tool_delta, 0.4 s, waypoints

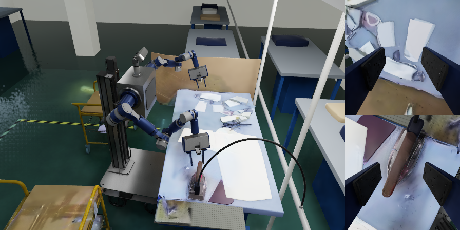R 148 1107 1120, 10 96 -27, -97 3 -23, 64. L 256 1064 2001, 30 95 -3, -95 30 7, 53. Base. Head 6 52. Camera 1284, 0 56 83, 100 0 0

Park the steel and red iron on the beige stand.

R518499562486489546498 L500500500500500500499 B500500500
